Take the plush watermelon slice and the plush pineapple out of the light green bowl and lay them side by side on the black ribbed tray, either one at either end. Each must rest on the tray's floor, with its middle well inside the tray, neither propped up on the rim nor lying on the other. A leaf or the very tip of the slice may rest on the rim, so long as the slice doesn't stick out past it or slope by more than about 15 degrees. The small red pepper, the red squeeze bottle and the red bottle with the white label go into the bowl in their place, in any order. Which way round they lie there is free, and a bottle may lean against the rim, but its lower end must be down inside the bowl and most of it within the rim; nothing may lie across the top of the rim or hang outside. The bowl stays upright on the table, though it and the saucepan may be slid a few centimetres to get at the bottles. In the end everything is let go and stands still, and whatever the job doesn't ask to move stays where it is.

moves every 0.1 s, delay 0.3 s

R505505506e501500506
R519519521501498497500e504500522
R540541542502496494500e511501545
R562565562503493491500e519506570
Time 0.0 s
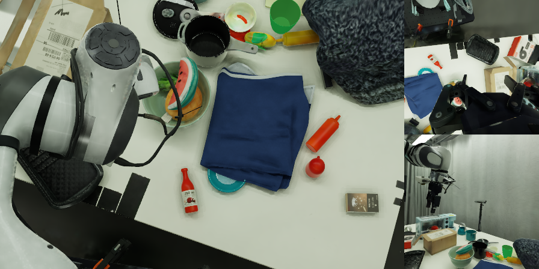C578 R448741312473596497414477546088e447666197

R578587575503490490500e530513591
R560568560502492493500e526513575
R563576561502490494500e534522579
R565580560504488494500e540530576
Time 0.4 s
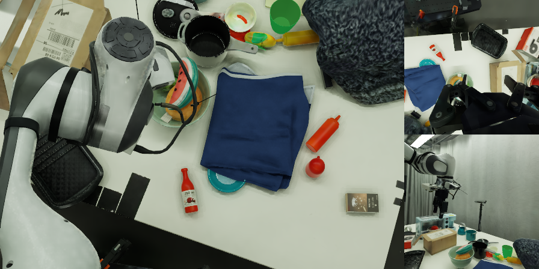C578 R458753322479598499411481543088e450667206

R568584558505487495500e547536573
R560581551505488497500e547539564
R543562539504490499500e539533548
R524534528503493500500e525522529
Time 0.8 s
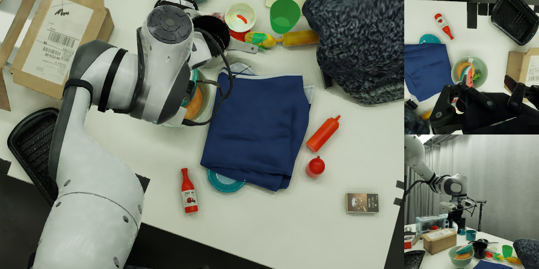C578 R477778337487599500407487534088e458672227

R510510520503495500500
R504495515503497499500
R502490511502498499500
R503492508
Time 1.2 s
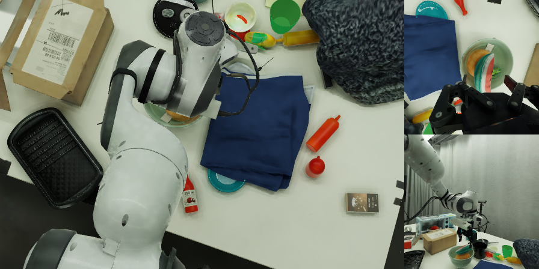C578 R490798345487599501404488526088e468680241

R504494505
R503496503
R502498501
hold
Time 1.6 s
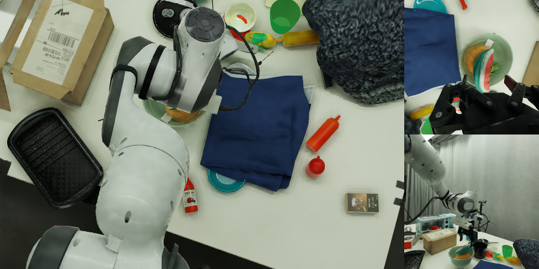C578 R490797348488599503404488525088e469681242

hold
hold
hold
R499510499500500500484
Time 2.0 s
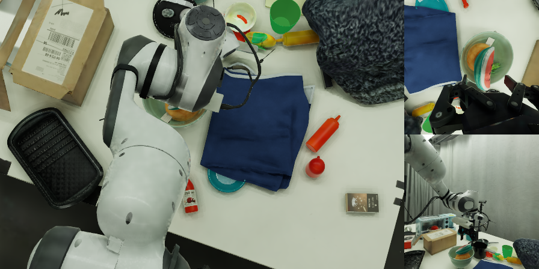C578 R491796349489599503404488524088e469681242

R499517499500500500484
R498522500500501500487
R498523501
R499520502
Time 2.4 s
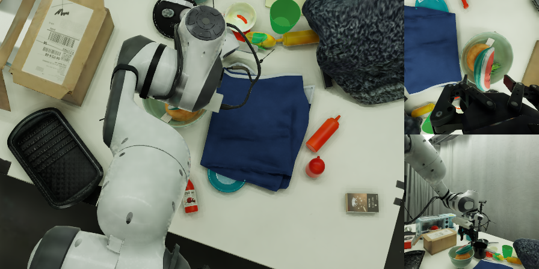C578 R491798348488599502404488524075e470682243

R499516502
R498513502
R498512501
R498512501502502499500
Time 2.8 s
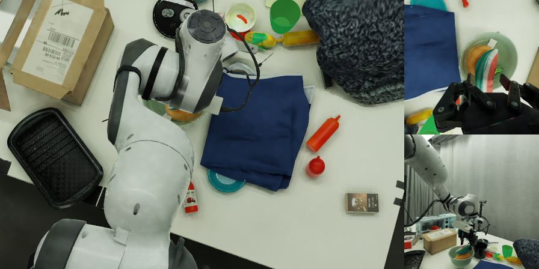C578 R490803348487599501404487524072e471683245

R498512501502502499500
R498509500502502499500
R498507500502502499500
R499504500502502498500
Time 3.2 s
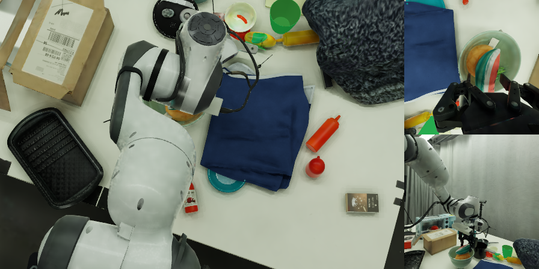C578 R490806348487599501404487524072e472684246

R499503500502502498500
R499502500502502498500
R498502499501502498500
R498502498
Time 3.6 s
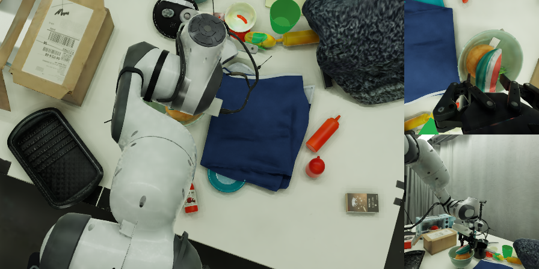C578 R490807348487599501404487524072e472685246

R498501498
hold
R501498498
R502497498
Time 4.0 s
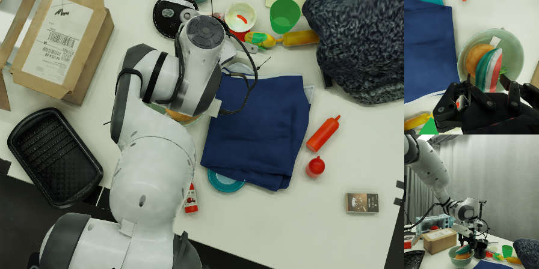C578 R490808349488599502404487525072e472685247

R502497498
R501497498
R500498498
hold
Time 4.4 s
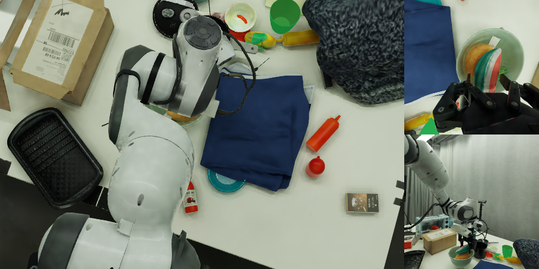C578 R490808349488599503404488526072e471685246

hold
hold
hold
R500501500500500501460
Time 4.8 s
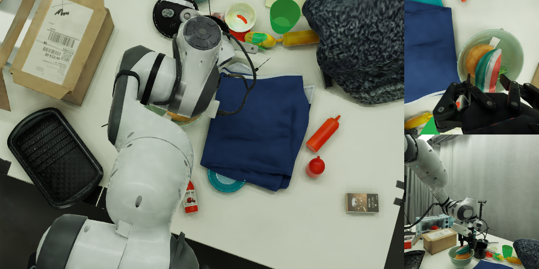C578 R490808348489599503404488526072e471684246

R500500500500500501460
R500500500500500501460
R500500500500500501460
R500500500500500501460
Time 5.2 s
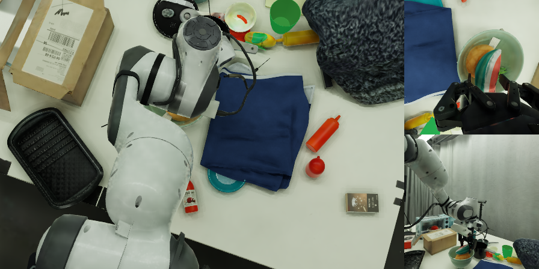C578 R490808348489599503404488526059e471684246

R500500500500500501460
R498489500500500501460
R497477499500500501460
R486464493
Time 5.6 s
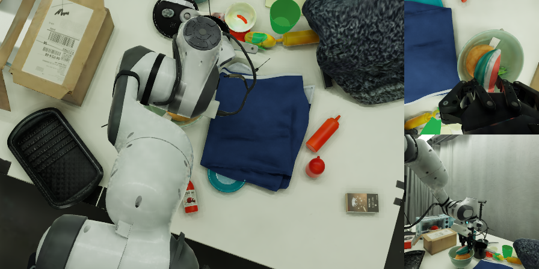C578 R490808348489599503404488526044e471684246

R475454488
R476463489
R481476490
R488490492
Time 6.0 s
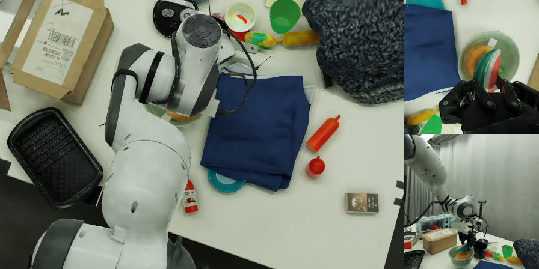C578 R489801348489599503404488526044e469682243

R493499495
R495501497
R496500499
R497499501
